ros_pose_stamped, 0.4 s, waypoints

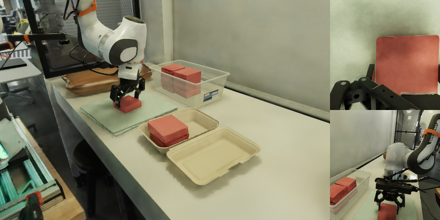R 452 54 27, -2 31 -95, 100 4 0, 88. Camera 25 -689 409, 58 68 -45, 75 -66 -5
pose: {position: {x: 0.4520, y: 0.0543, z: 0.0267}, orientation: {x: -0.682, y: -0.713, z: -0.109, w: 0.116}}
gripper: {position: 0.0884}

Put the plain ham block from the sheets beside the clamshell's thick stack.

pose: {position: {x: 0.4521, y: 0.0541, z: 0.0256}, orientation: {x: -0.694, y: -0.720, z: -0.007, w: 0.009}}
